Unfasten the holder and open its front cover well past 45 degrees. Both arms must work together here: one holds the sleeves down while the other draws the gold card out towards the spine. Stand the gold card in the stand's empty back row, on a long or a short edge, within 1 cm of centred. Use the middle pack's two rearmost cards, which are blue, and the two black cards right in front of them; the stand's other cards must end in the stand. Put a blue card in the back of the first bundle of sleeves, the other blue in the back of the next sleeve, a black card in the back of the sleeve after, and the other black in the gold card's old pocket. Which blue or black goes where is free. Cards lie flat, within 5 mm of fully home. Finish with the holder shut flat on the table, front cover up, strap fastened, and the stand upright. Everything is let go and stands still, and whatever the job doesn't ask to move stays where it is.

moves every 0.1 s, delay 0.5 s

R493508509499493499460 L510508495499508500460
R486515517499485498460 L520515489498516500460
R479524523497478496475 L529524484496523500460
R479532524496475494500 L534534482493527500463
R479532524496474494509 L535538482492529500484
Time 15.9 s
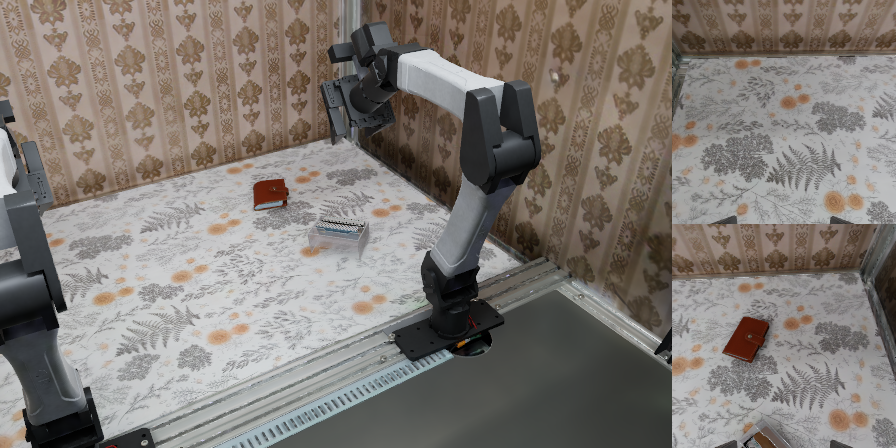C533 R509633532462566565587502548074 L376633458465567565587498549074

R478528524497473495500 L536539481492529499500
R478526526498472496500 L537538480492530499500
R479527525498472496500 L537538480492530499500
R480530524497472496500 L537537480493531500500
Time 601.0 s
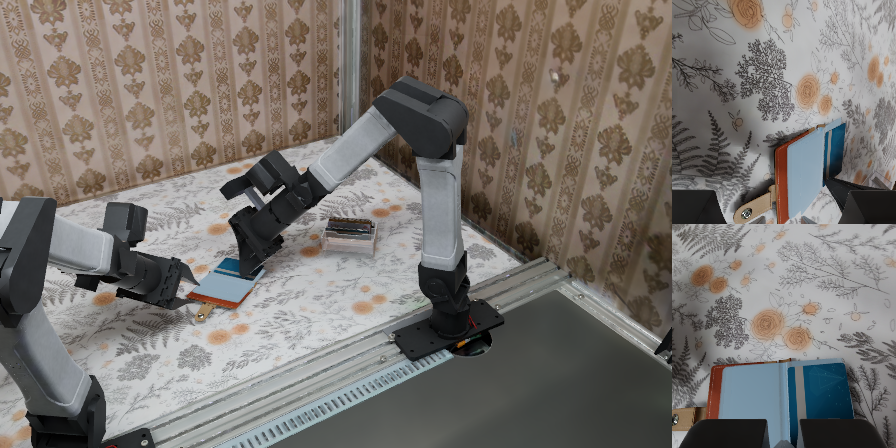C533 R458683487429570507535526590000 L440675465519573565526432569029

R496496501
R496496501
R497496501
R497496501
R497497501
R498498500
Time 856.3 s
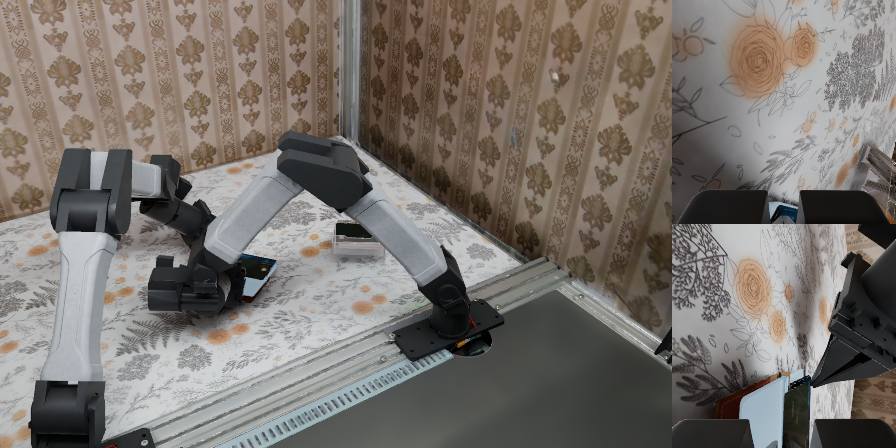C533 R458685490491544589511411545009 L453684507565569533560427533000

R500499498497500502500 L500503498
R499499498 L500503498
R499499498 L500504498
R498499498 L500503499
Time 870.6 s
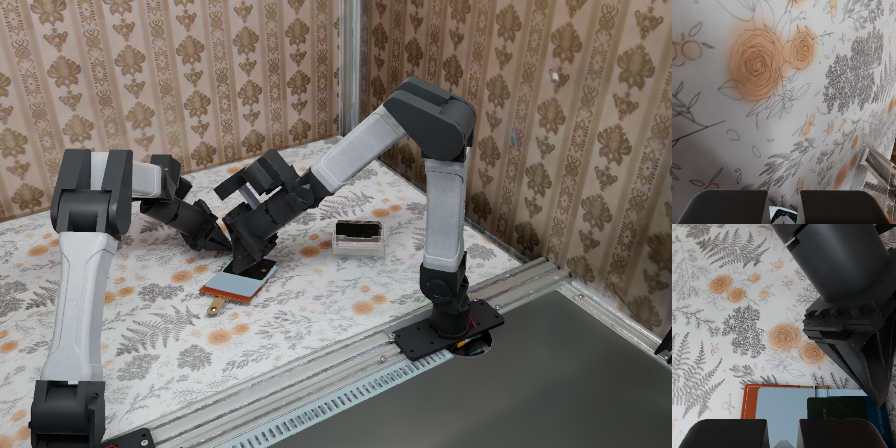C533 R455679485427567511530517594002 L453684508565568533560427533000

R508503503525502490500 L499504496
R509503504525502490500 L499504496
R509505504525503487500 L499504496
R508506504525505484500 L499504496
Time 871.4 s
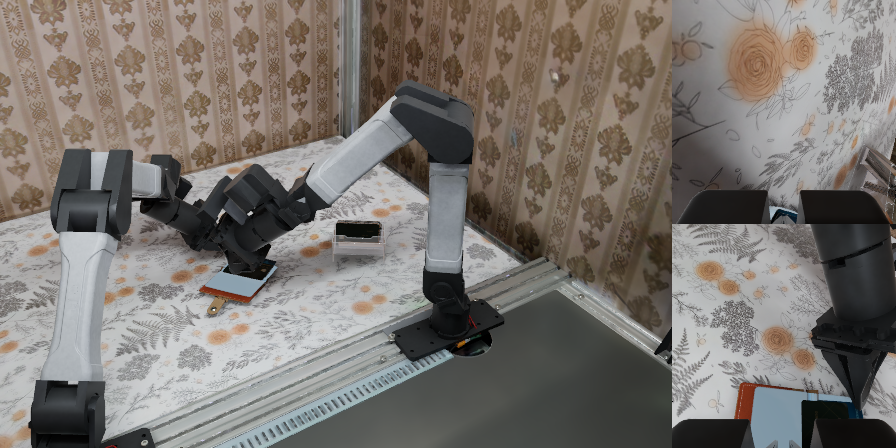C533 R455677483433565537529478593009 L453684508565568533560427533000

R506508503525507482500 L499504496
R506508502525506481500 L499504496
R506509503521509481500 L499504496
R506511504517511482500 L499504496
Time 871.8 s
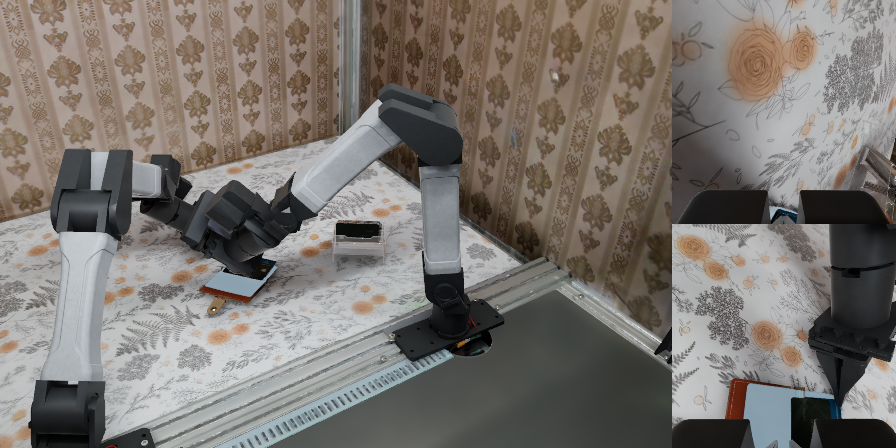C533 R455676483445564554528454584009 L453684508565568533560427533000

R504512504515513486500 L499504496
R501514502513514488500 L499504496
R500515500513514489500 L499504496
R499517499512514490500 L499504496
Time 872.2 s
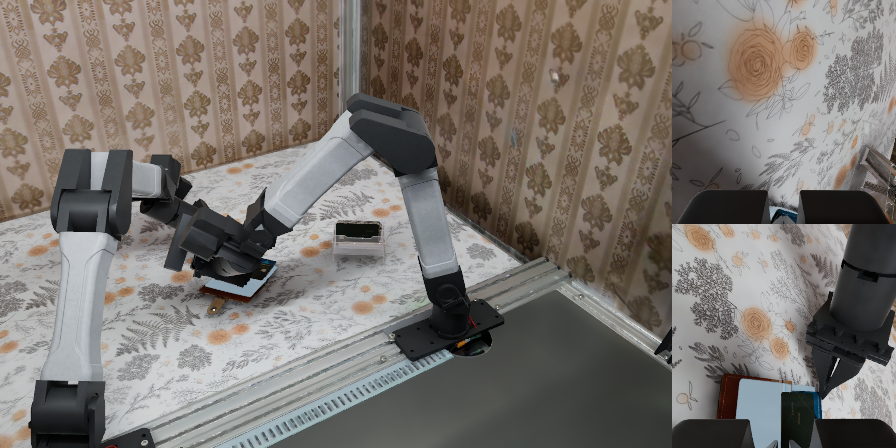C533 R456677484460559570522432570009 L453684508565568533560427533000

R499517498509509496500 L499504496
R498518498506505501500 L499504496
R501515498504502501500 L499504496
R502515499503500499500 L499504496
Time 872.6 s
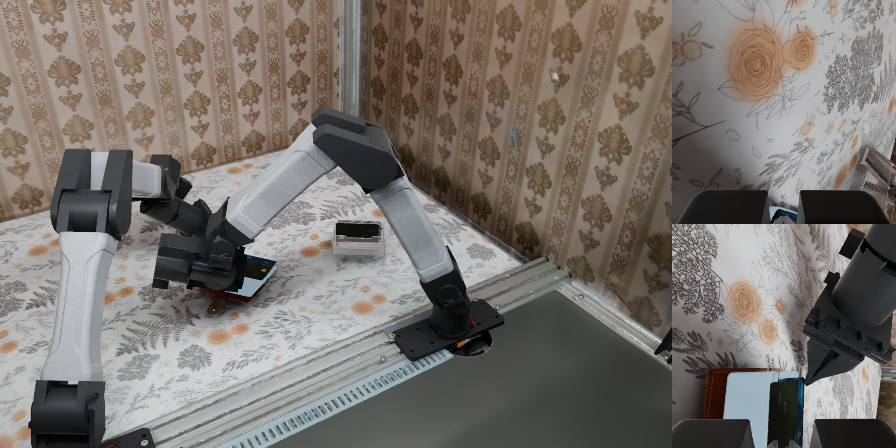C533 R457678486482554582514419557009 L453684508565568533560427533000

R503517500503499497500 L499504496
R505518500502499495500 L499504496
R508519500502499493500 L499504496
R509520501502499493500 L499504496
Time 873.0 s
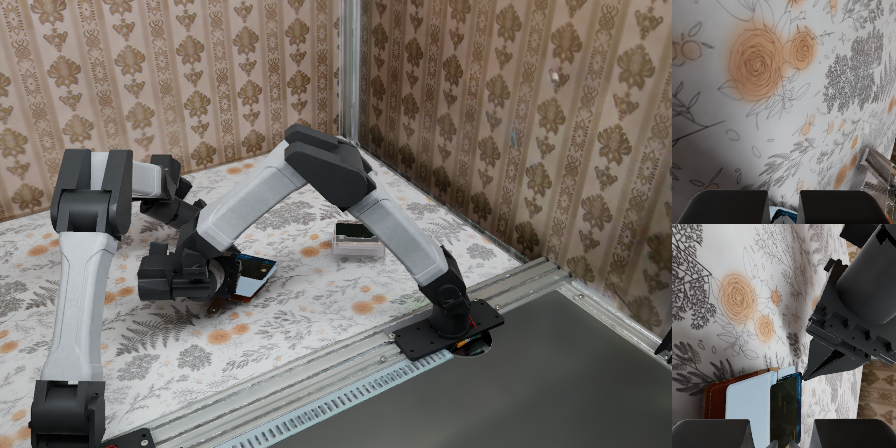C533 R457679487493549587516415550009 L453684508565568533560427533000

R509520500502499493500 L499504496
R511520500502499492500 L499504496
R512520500502499491500 L499504496
R512520500502499491500 L499504496
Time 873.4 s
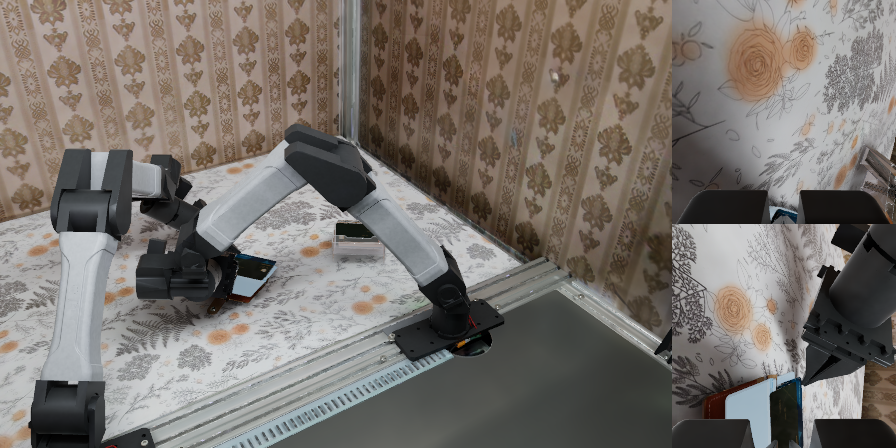C533 R455679487491548587520415549009 L453684508565568533560427533000

R512520500502499491500 L499504496
R512520500502499491500 L499504496
R510517500502499492500 L499504496
R506509499501499495500 L499504496
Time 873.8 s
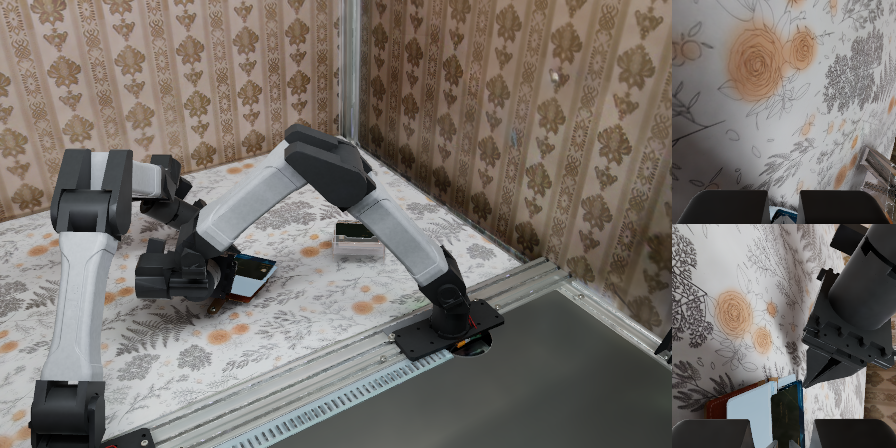C533 R454680487490548587522416549009 L454684508565568533560427533000

R501502499 L499504496
R499498499 L499504496
L499504496
L499504496
L499504496
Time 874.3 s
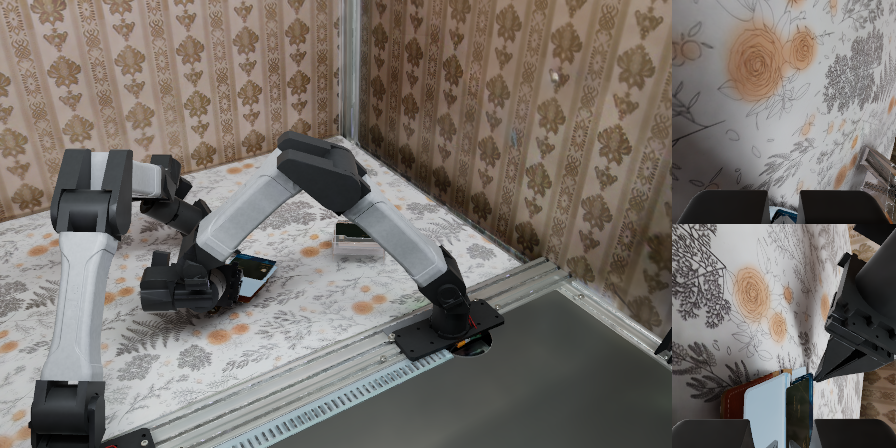C533 R457684487493548588515414548009 L454684508565568533560427533000

L499504496
L499504496
R500499501 L499504496
R500499502 L499504496
R501499503 L499504496
R501499503 L499504496
R502498504 L499504496
R502498505 L499504496
R503498505 L499504496
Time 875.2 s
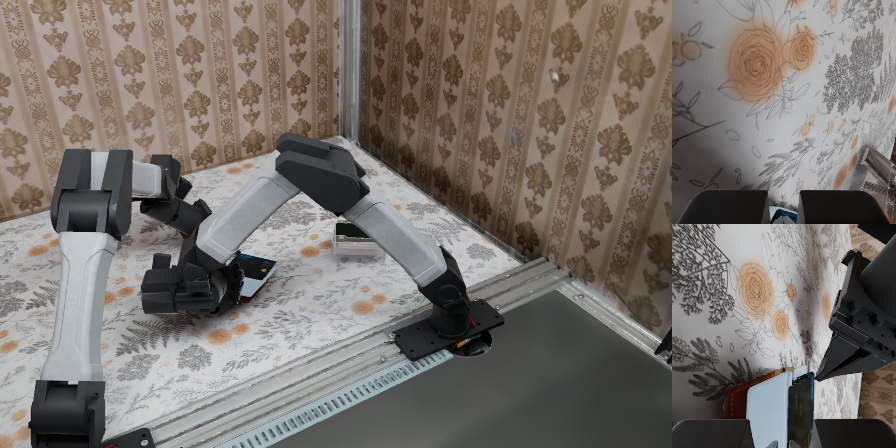C533 R458685487494547588514413548009 L454684508565568533560427533000

R503498506 L499504496
R504498506 L499504496
R504498507 L499504496
R504498506498502502500 L499504496
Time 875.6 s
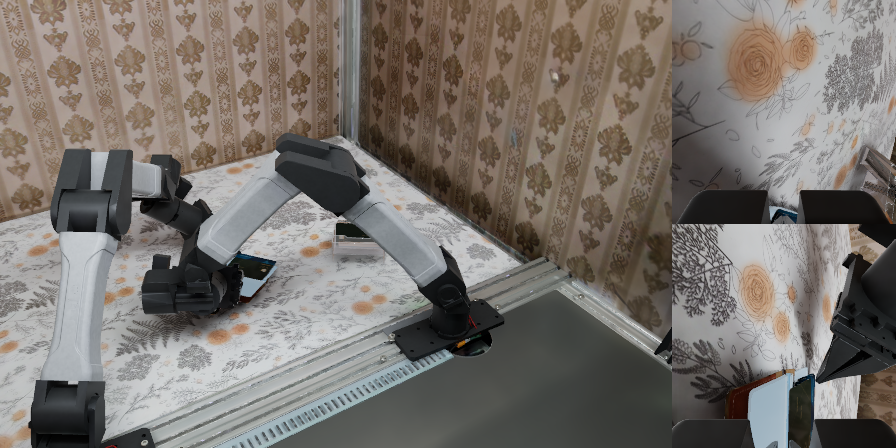C533 R457685488493546588513413547009 L454684508565568533560427533000

R504498506497502502500 L499504496
R504497506497502502500 L499504496
R504498505497502502500 L499504496
R504498505497502502500 L499504496
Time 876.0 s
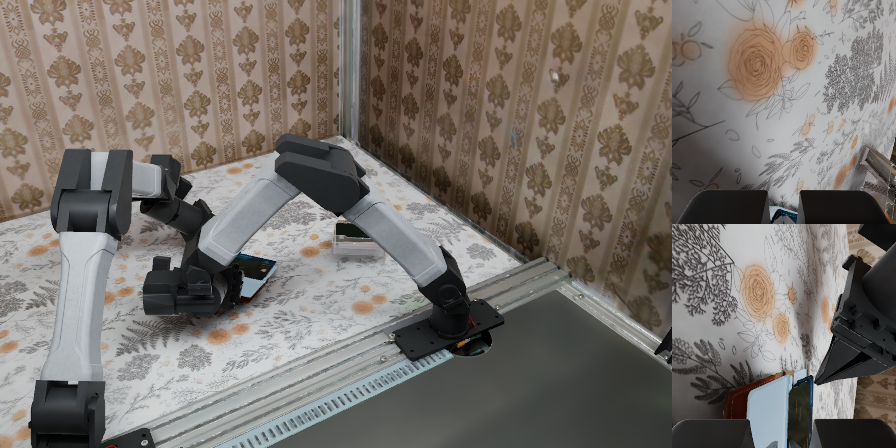C533 R457685488492545589512412546009 L454684508565568533560427533000

R503498505496502502500 L499504496
R502498504497502502500 L499504496
R500498501497501502500 L499504496
R498498498 L499504496
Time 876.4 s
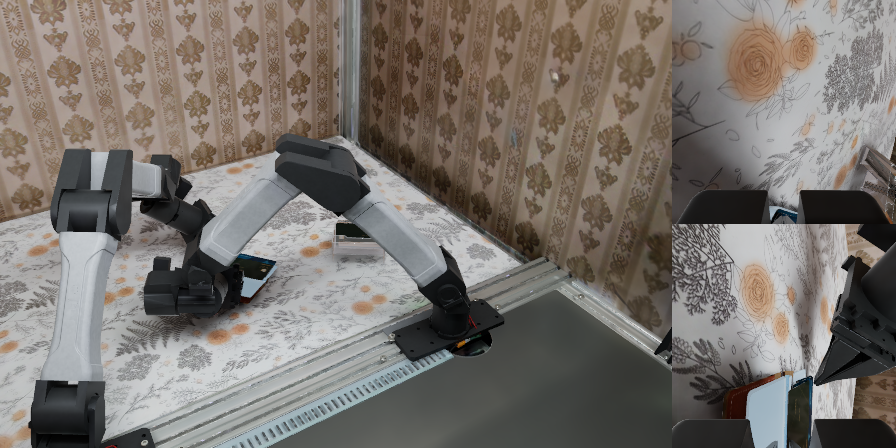C533 R457685488492545589512412545009 L454684508565568533560427533000

R498498497 L499504496
R498498498 L499504496
R499498498 L499504496
R499498498 L499504496
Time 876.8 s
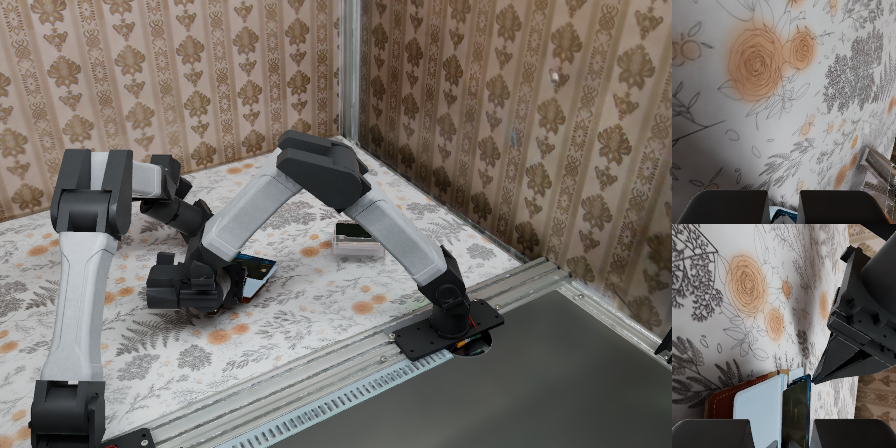C533 R459685490494546588513412547009 L454684508565568533560427533000

R499498499 L499504496
R499498499 L499504496
R499498499 L499504496
R499498499 L499504496
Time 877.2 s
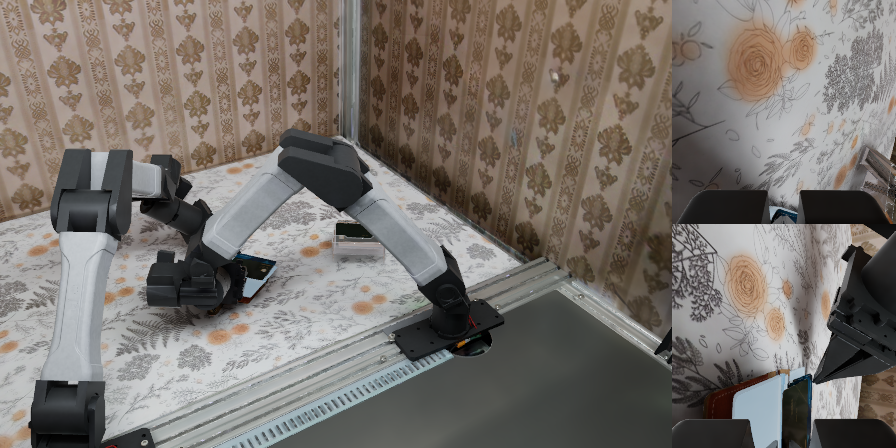C533 R459685490493548588514413548009 L454684508565568533560427533000

R499497500 L499504496
R499496500 L499504496
R499496500 L499504496
R499497501 L499504496
R498498501 L499504496
R499498500 L499504496
L499504496
R499499501 L499504496
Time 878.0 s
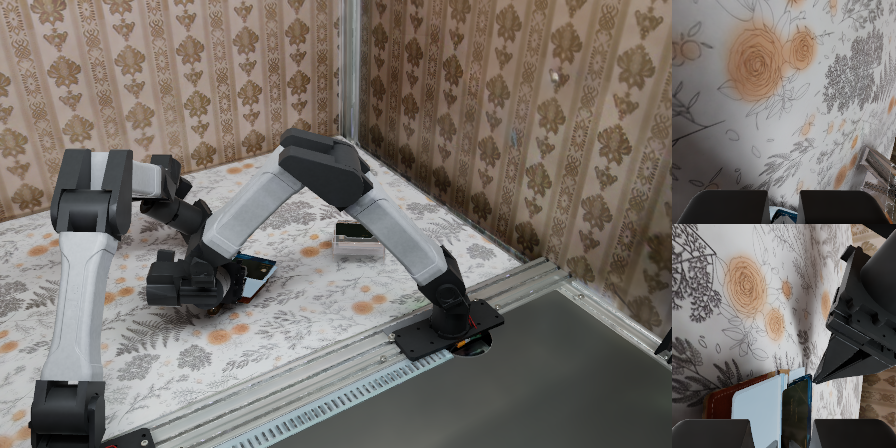C533 R459685490493548588514414548009 L454684508565568533560427533000

R499498501 L499504496
L499504496
L499504496
R499499501 L499504496
R499499501 L499504496
R499499500 L499504496
L499504496
L499504496
L499504496
L499504496
L499504496
L499504496
L499504496
L499504496
L499504496
L499504496
L499504496
L499504496
L499504496
L499504496
R500500500500500500495 L499504496
R500500500500500500495 L499504496
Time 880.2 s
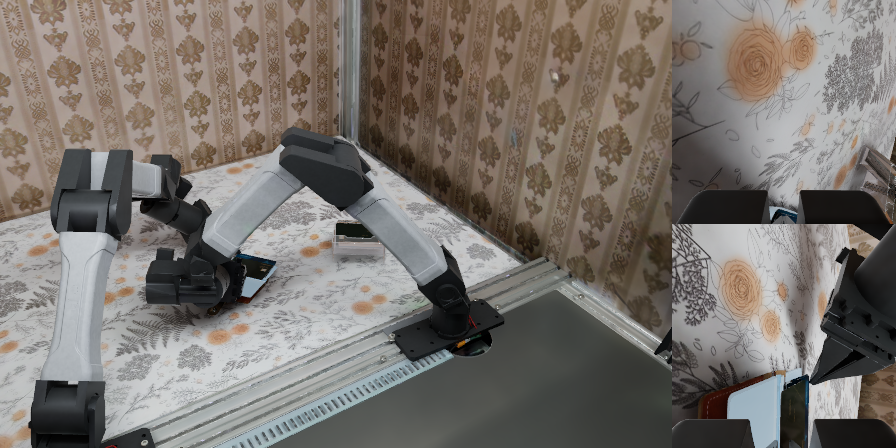C533 R458684490493547588515413548009 L454684508565568533560427533000

L499504495
L499504495
L499504496
L499504495
L499504495
L499504495
L499504496
L499504495
L499504496
L499504495
L499504496
L499504496
L499504495
L499504495
L499504495
L499504496
R500500500 L499504495
R500500499 L499504495
R499500498 L499504495
R499500497 L499504495
R498500496 L498504495
R496500495 L498504495
R495501494 L498504495
R495501493 L498505495
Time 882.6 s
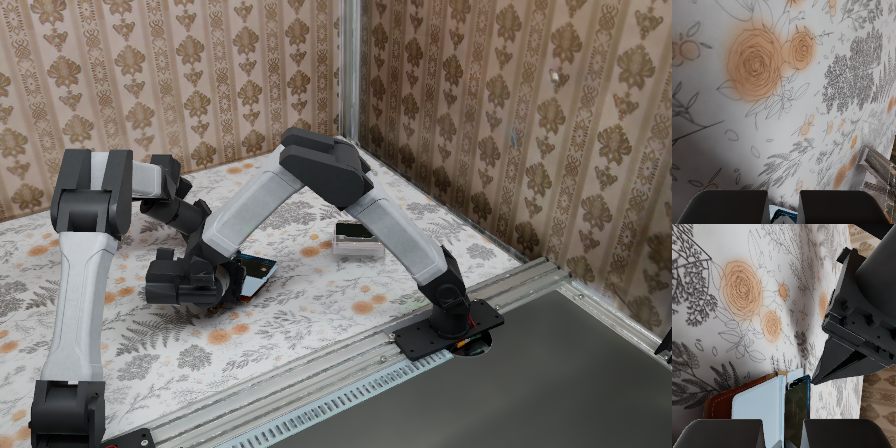C533 R458684490493548588515414548002 L454684508565568533560427533000

R494502492 L498505495
R494503491 L498505495
R493504490 L498505495
R493504490 L498505495
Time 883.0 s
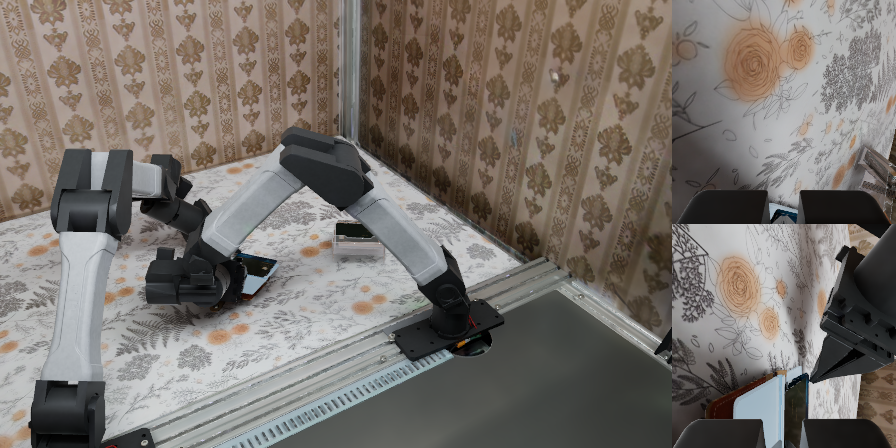C533 R459684490494548588514413548002 L454684508566568533559427533000

R494505492 L498505495
R497510494 L498503496
R501515495497500499500 L498503496
R502516495496500498500 L498503496
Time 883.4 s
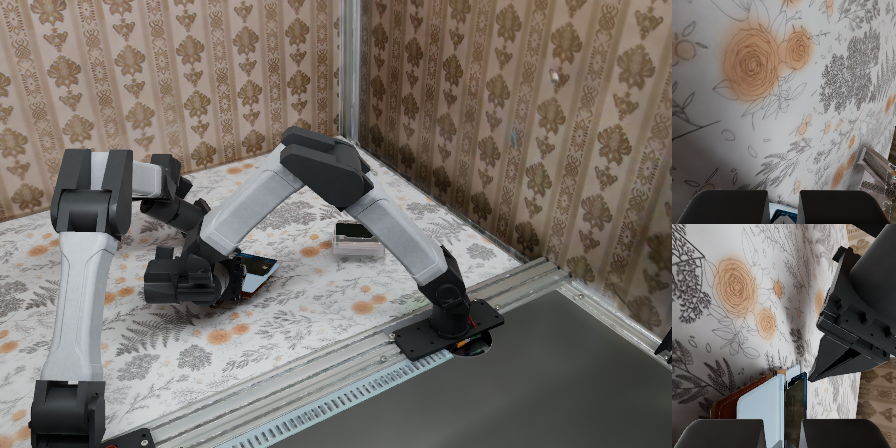C533 R459683490495548588515414548002 L454684508566568533559426533000

R500500500500500500500 L498504496
R500500500 L498504496
L498504496
L498504496
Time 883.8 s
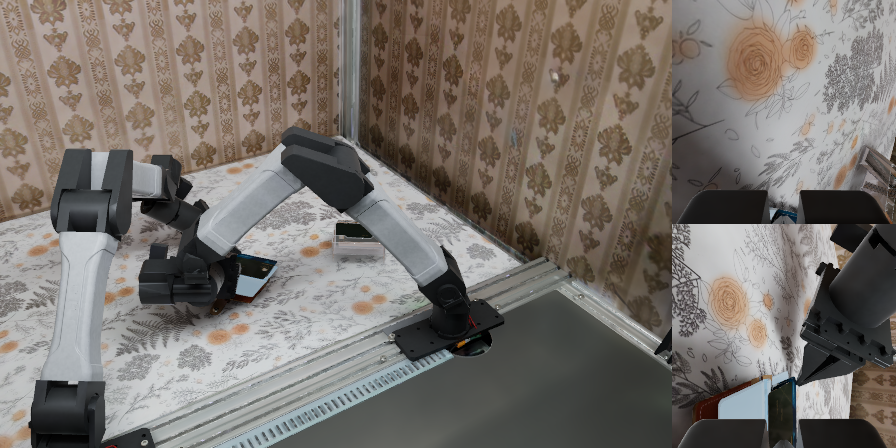C533 R456680488492544589516412545000 L454684508565568533560427533000

R500499498500500499510 L498504496
R501500497499500499510 L498504496
R499501495499500500507 L498504496
R498503494 L498504496
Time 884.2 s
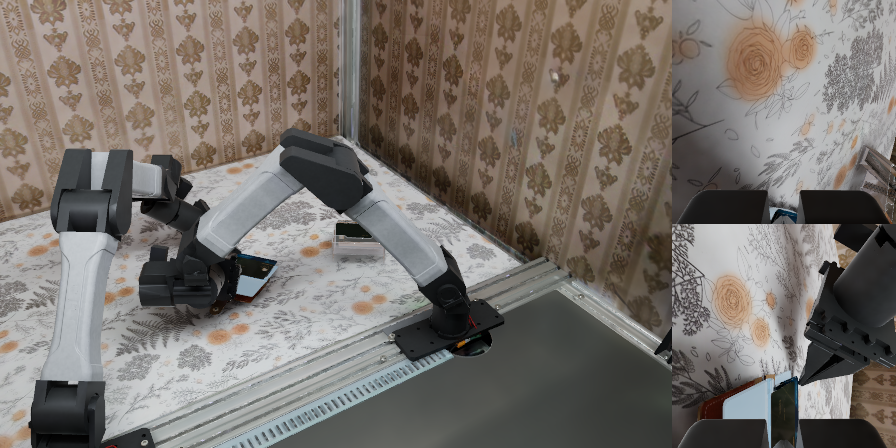C533 R457680488493544590516412545000 L454684508565568533560427533000

R498504493499500500500 L498504496
R499506493499500499500 L498504496
R500508496 L498504496
R500509498 L498504496
R500509500 L498504496
